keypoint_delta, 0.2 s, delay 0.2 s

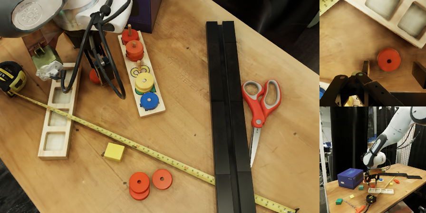R -140 546 371, -1 100 -1, -50 1 87, 64. Camera 568, -2 89 46, 100 2 0

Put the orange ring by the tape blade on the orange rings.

R495508495499499501502499502
